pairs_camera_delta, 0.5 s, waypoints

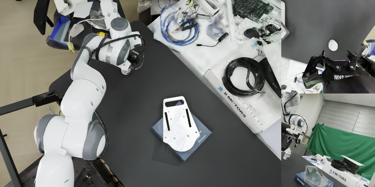R -80 -172 1292, 0 28 96, -90 -43 13, 89. Camera 1354, 0 -27 -96

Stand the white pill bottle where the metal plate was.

done
